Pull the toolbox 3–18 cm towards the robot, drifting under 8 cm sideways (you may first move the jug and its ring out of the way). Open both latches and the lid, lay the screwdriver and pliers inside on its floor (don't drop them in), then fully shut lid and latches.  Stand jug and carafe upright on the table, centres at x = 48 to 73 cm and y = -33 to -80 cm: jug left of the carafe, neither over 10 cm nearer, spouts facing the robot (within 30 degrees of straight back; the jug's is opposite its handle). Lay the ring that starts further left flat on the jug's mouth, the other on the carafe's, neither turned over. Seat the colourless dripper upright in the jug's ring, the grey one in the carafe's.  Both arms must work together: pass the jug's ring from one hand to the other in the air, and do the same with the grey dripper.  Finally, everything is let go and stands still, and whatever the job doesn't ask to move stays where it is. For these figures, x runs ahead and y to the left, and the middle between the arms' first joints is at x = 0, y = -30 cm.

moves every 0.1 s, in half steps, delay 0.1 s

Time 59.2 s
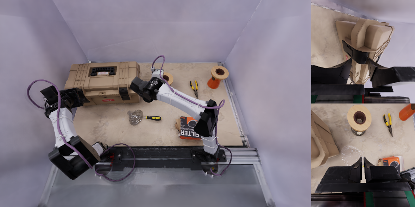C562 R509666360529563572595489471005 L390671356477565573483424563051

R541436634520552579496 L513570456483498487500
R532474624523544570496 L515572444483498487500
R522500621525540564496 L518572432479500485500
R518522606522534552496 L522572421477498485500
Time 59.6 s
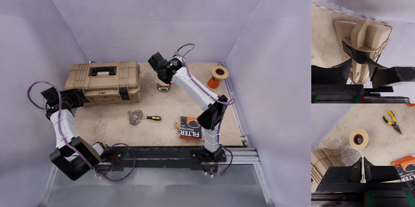C562 R519660380527568568581522445005 L390671355477562575484422560052

R522536586517530541496 L523570415474498484500
R514528565514522529496 L524572411474498482500
R504516549514514523496 L526572412472500481500
R496500534514508517496 L526570412475500480500
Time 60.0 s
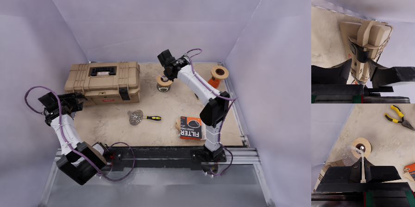C562 R525667390527571566567535435005 L390671349476562575485421560052

R493492523513504512496 L526566412476498482500
R494486519512504510496 L525562422479498481500
R497484518512504508496 L524554434482498484500
R497482518510504507496 L520546456486498485500
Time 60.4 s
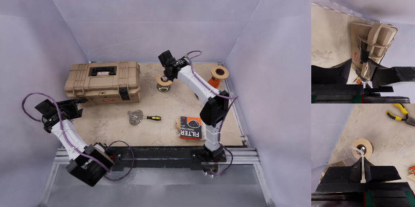C562 R524669391526571566565538434005 L390674339476566571482425564052

R497482516510504507496 L517540470489500486500
R499482516510504507496 L518536476491500487500
R499482516510502507496 L517534478491500487500
R500486513509502505496 L523514473489500486500
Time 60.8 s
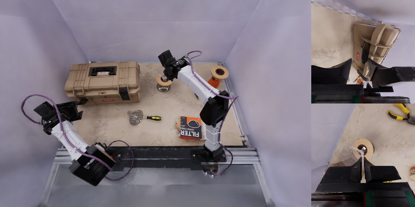C562 R524669392525570567564540434005 L390675337476567570482426565052

R502490507 L527494466488500484500
R500490500 L528476469486506492500
R501488498 L523454478489514501500
R501488496 L526456489486530519500
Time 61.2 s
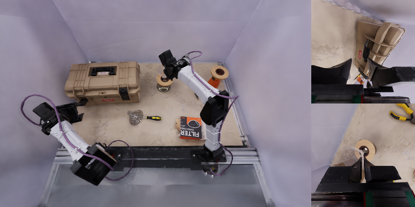C562 R524669394524569568563542435005 L393674334479572566480431569052

R501488496 L530470497483542530500
R501488496 L541488502475558541500
R501488496 L548496506469568549500
R501490496 L548494508469572553500
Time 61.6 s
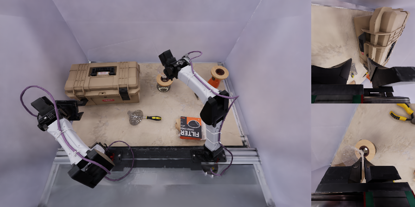C562 R524669394524569568563542435005 L397670334483574565505435575052

R503490497 L545492509470572558500
R503492497 L539492510474572559500
R501498496 L537494509476572560500
L534492510478572560500
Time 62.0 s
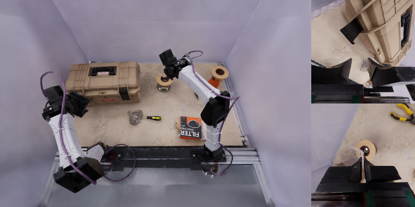C562 R524667394524568569562544435005 L407669337489578562551451571052

R501506498 L536490513480572561500
R502506499 L535486515482572561500
R502504501 L535486515484572562500
R502504501 L533486516485572562500
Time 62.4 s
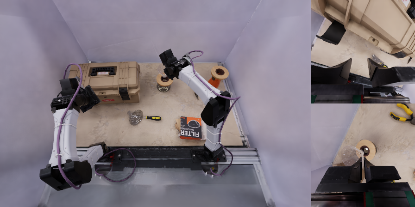C562 R524667393524568569562544435005 L415668340492581558585476546052

R500504500 L533486516487572563500
R502504501 L532484518489572564500
R502504501 L534482520491574564500
R502504501 L533482522493574565500
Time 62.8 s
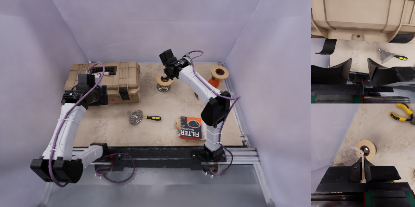C562 R524667393524568569562544435005 L424667343492582556600504508052

R500504500 L534480525495574565500
L534480525498576564500
L538476528501576565500
L539474530503576566500
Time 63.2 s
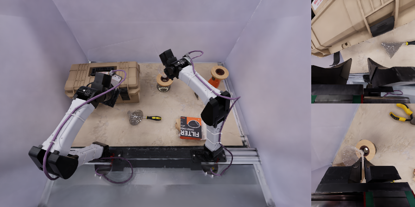C562 R524667393524568569562543435005 L432667346492582556589531467052

L542472535506578564500
L546470541510576564500
L548470542513574562500
L551472538515566555500
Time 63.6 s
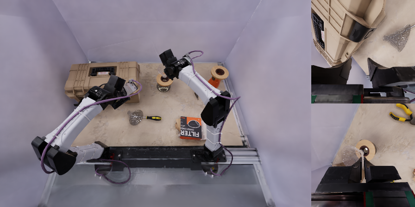C562 R524667393524568569562543435005 L441666349492581558555553435052

L548478535515558548500
L538484528514544538500
L529490523512534531500
L518500516508522523500
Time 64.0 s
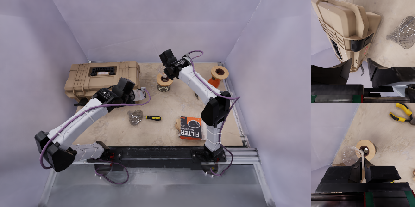C562 R524667393524568569562543435005 L449663352494576565520564426052

L512506510505514518500
L507508506503508511500
L503508505504502507500
L501506504
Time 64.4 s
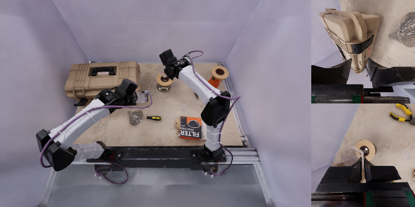C562 R524667393524568569562543435005 L452662354495575566509567426052

L499506504
L499506504
L499506504
L499506502
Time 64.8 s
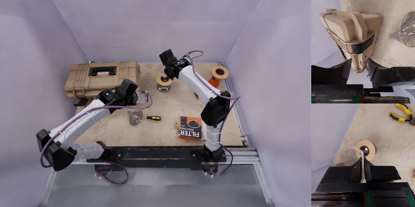C562 R524667393524568569562543435005 L452662354494574567508567427052

L499504502
hold
hold
hold
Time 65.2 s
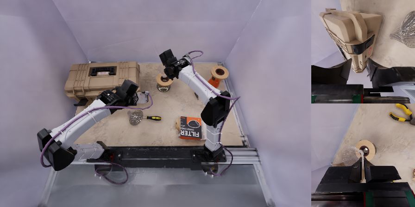C562 R524667393524568569563543435005 L452663354493573568507568427052

hold
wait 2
R502510501489500501496 L505510518503502497500
R504522499477500501496 L509520538507506496500
R503524505476500503496 L508528548507506496500
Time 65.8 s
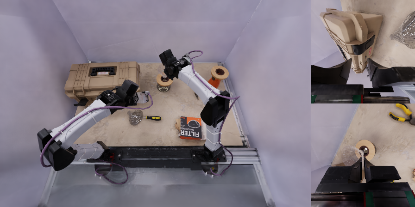C562 R524667394525569568563542434005 L452663355494573568507569428052

R505526506475500505496 L503528551505506497500
R505522497481500507496 L502518549503504497500
R499510496489498507496 L501514546
R495504490493498508496 L503514532
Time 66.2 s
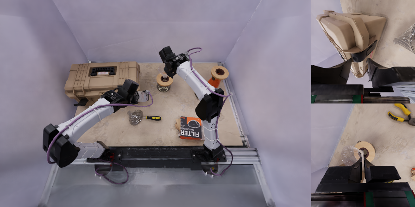C562 R525670396526574562562536431005 L452668361493572569507570429052

R492500491495498509496 L501518519501502496500
R492500491495498509496 L498518512
R494500492496498507496 L499518510
R493506496498498508496 L498530506
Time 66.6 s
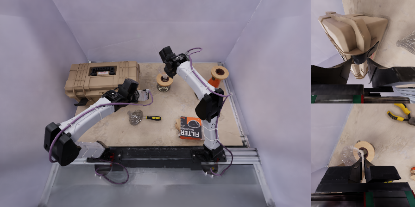C562 R525671396526574562563536431005 L452669363494570571507571430051

R490512497497498510496 L501544504
R492520498500498508496 L500552500494502498500
R492528500500500508496 L497558495492502500500
R494532500500500508496 L497558491485504502500
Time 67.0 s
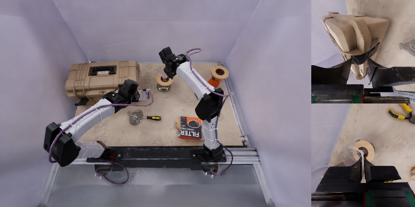C562 R525673396526575560563535430005 L452669365494566575508575434051

R493524502503500509496 L496558486480504502500
R495520503505500510496 L494560471479504502500
R496516499503500509496 L494562457478502504500
R500502494502498507496 L494564444478502504500
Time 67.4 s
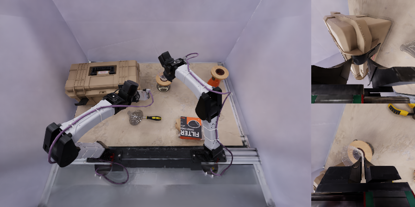C562 R524680396526576560562535430005 L453669365494564577509577437051

R500502492 L493566431474502505500
R502500488 L493564419472502504500
R503500489 L491562412469502505500
R504500487 L490562407469502505500
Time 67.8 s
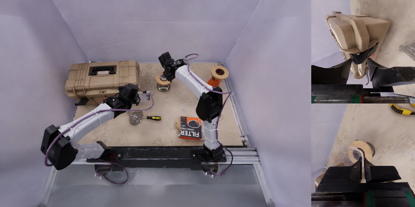C562 R524680397525575561562536430005 L453669362494561579510579440052

R504500487 L490562407467502505500
R504500487 L490562407469502505500
R504500487 L488558407469500505500
R503500489 L490544422476500503500
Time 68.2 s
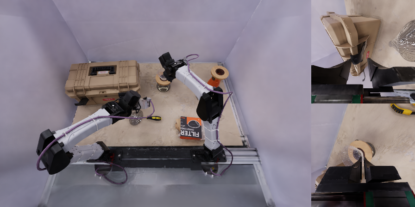C562 R524680397524575562561537431005 L454673352495565576508576435052

R501500490 L491526439483500501500
R500500492 L491512460490498499500
R500498492 L489506474492498500500
R502498492 L489504482494498500500
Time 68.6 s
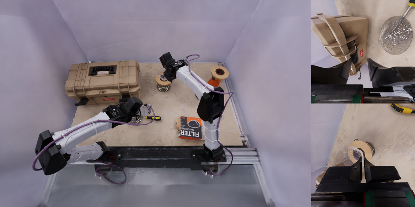C562 R524680396523576561561538430005 L455677345495570571506572431052

R502498494 L488504484494498500500
L479484471490498505500
L469466457484496512500
L483426459486494504500
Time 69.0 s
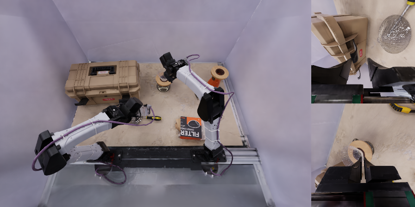C562 R524680395523577560561537430005 L453677344494571570506570429052

L502386471492492493500
L527384487498486479500
L539406495498484472500
L548458493493478469493
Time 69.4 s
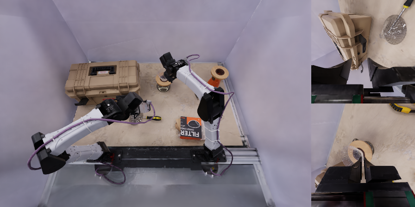C562 R524680395523577560561537430005 L456661341496572569512569428052

L554490493488476463493
L573522493487474454490
L589538497487472446495
L588560499490476451494
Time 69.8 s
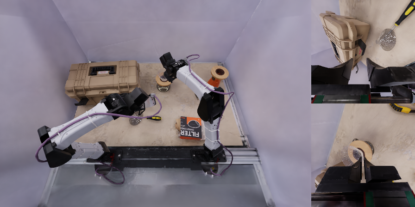C562 R524680395523577560561537430005 L463662341499576565529563428042

L586574507495482455500
L561584504496486465500
L544588501494490477500
L533564502495494482500
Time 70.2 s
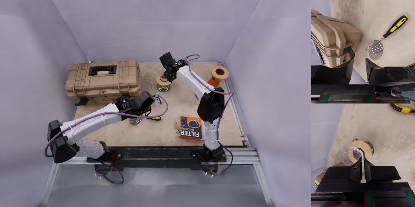C562 R524680395523577560561537430005 L471674340504579561544554428038

L529544502498496487500
L524520503500498487500
L522508502501500490500
L518502503500500492500
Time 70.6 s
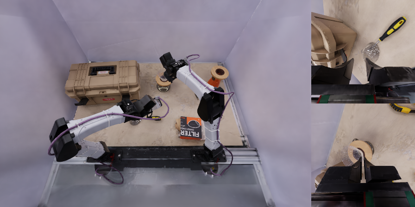C562 R524680395523577560562536430005 L472681340504580560548551429038

L516502501500502494500
L512504502500502494500
L512504502
L510504501
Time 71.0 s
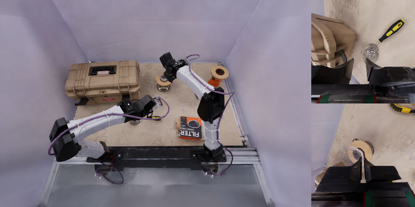C562 R524680395523577560562536430005 L473681340506579561548551429038

L508500500
L504500499
hold
hold
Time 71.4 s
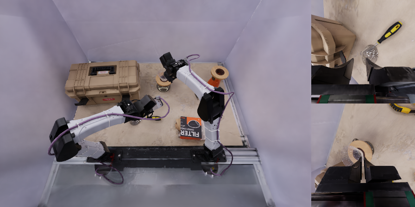C562 R524680395523577560562536430005 L474682340508579560549550428038

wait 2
R499500502500500500526
R499500502500500500526
R499500502500502500522
hold
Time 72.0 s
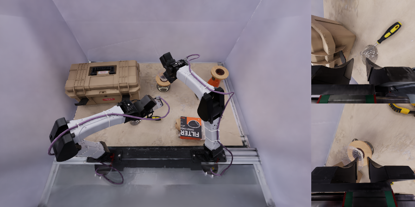C562 R525680395523577560562536430029 L475682340508579560549550428038

R497498503
R496498505
R496498505
R503484497 L496512507
R510472488499500502500 L494524513502502499500
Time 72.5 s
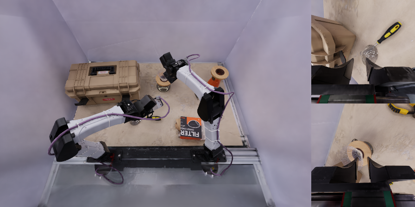C562 R525680395524577560562535430030 L475682340508579560549550428038

R519454479 L484544520
R525432474 L476554524
R524422476 L471546529
R525426480 L475532528505502497500
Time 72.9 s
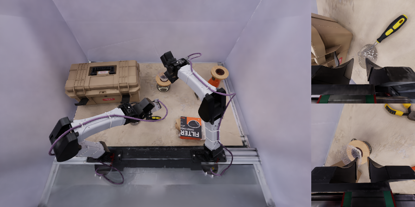C562 R527676392524577559562534430030 L471691340506581559548549427038

R521448485 L484512525507502496500
R517472486498500501500 L491502522507502496500
R511490491 L494494519506502495500
R507496492 L493490515505502497500
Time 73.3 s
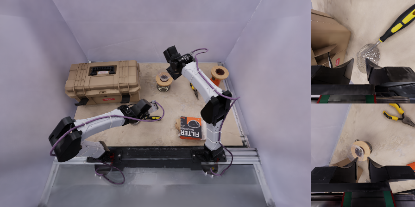C562 R529667391524576561561537430030 L468696341506581559548549428038

R506494495 L496488513
R505494497 L495488509
R502492499 L495488509
R502492499 L495488509
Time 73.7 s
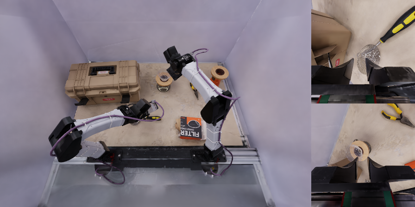C562 R529667390524576560561536430030 L468696342506580559549549428038

R502492499 L495486509
R501492498 L495486509
R498494499 L497488510
R496498499 L498492508
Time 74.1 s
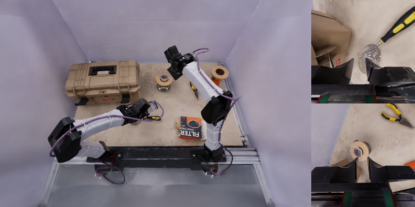C562 R530666391524576560561536429030 L468695343506580560548550428038

R494502498 L499496504
R496504499
R498504499
hold
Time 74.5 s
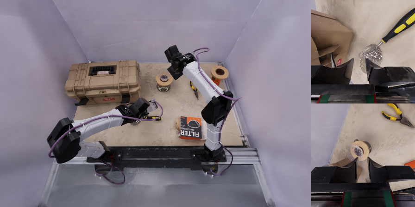C562 R530666390523576560561537430030 L467695343507579560548550428038

hold
hold
L500500500500500500461
L500500500500500500461
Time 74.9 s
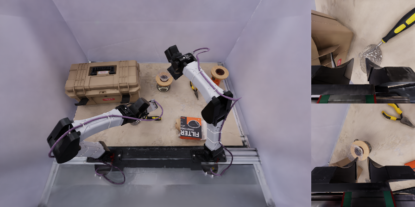C562 R530666390523577560561537430030 L467695343507579560548550428031

L500500500500500500476
hold
hold
hold
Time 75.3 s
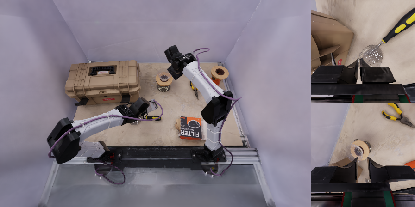C562 R530666390523577560561537430030 L467695343507579561548551428004

R491498483501494504500
R482492463503486509500
R470486420504476516500 L495486482498498501496
R456472389506466523500 L489468466494496505496
R444462366507460527507 L496450459494494498496
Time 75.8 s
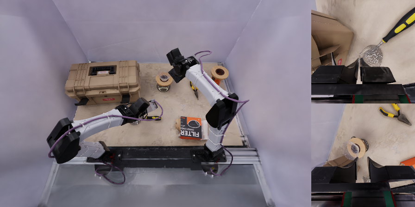C562 R531667383518578560564537432030 L467694343507580560548550428004

R436462358506456529507 L507430464497492491496
R441474370503460526506 L525428487497484474496
R448488380499464523500 L535436500494478463496
R455500407497470516500 L548448514487466446496
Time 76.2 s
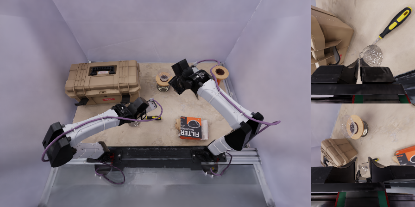C562 R525659360496577564570548447037 L468687338509581558553545429004

R462508426496476513500 L555454525478456433496
R468510453497482510500 L559452541475446424496
R472514467498486506500 L565454547474442419496
R475514484499492504500 L569454550475442417496
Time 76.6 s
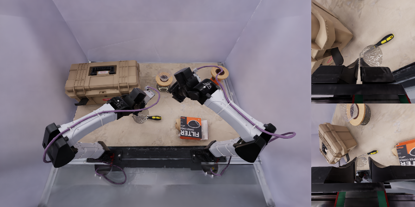C562 R522657348484576563572552455037 L473681342521581555577520440004

R479514494499494502500 L574450553478442414496
R482514499 L575440562480442413496
R483514501 L578434567484444414496
R485514500 L574434568488452421496
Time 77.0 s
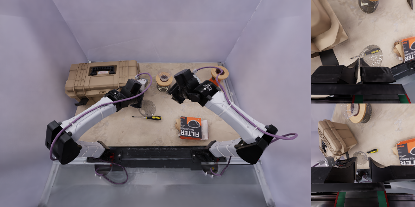C562 R521657347483576563572553456037 L479679348533579552593484466004

R485514500 L568436566492460429496
R485514500 L558442557497470441496
R489510501 L549446552500476450496
R493508502 L541450544505482462496
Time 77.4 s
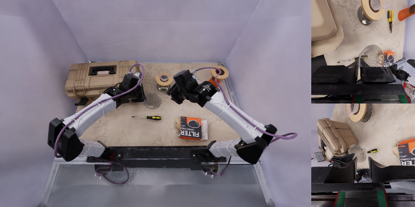C562 R520658346481576563573553457037 L484676353543572554589457487004

R497508503 L535458538505488470496
R498508501 L528466531506492479496
R499508502 L523472528507496485496
R499506502 L520472525507498490496
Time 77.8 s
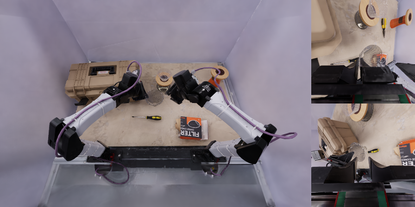C562 R519658347481576563573554457037 L487673355546569556585448493004

L518474524507498490496
L518472524507498490496
L518472524507498490496
L516472522507500492496
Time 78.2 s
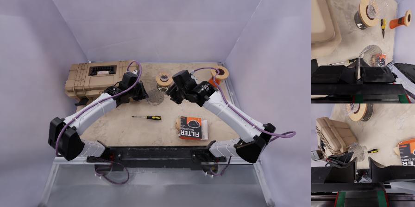C562 R519659347481576562573553457037 L488673356547568556585447494004

L511474518509500492496
L505482510506500495496
L501494502
hold
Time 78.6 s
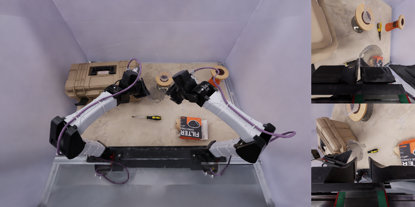C562 R519659347481576562573553457037 L490670359549564559583444492004

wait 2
R491510503503502497500
R479520508506502495500
R469536512506502493500
R468546517507504492500
R475546522506506493500
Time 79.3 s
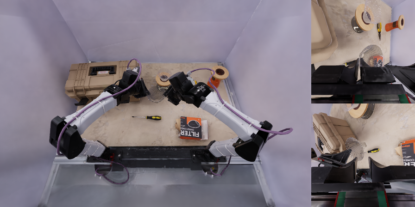C562 R515662346481577561575552459037 L490670359549564559583444492004

R480540523507506496500
R489532522507506498500
R494526519507506498500
R497514516507506498500
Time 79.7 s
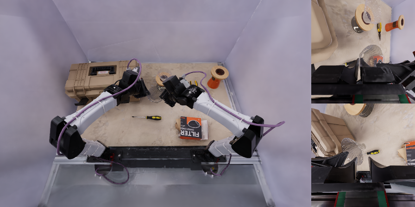C562 R512669348483577561576550458037 L490670359549564559583444492004

R500506513507506498500
R502502509505504497500
R504502507505504497500
R506502508505504497500
